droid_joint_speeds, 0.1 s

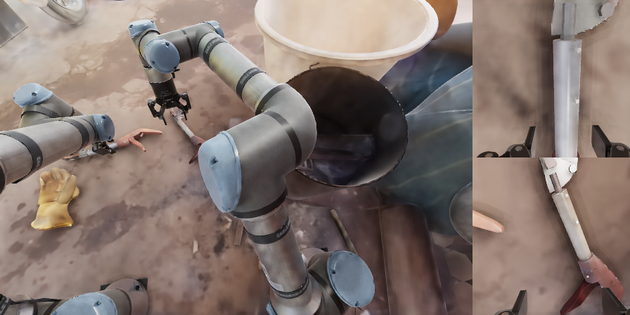R joints 115 -43 50 -78 -88 16, 586 120 121, -29 -10 -95, 15 -99 6, 75. L joints 92 -66 110 -136 -102 -104, 563 400 18, 5 -20 -98, 97 25 0, 57. Camera 77 0 752, 45 -12 -88, -15 -99 6

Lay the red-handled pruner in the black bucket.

[-0.03, -0.13, 0.62, -0.58, -0.21, -0.57, 0.14, 0.07, -0.28, -0.21, 0.53, 0.00, 0.07, 0.25]
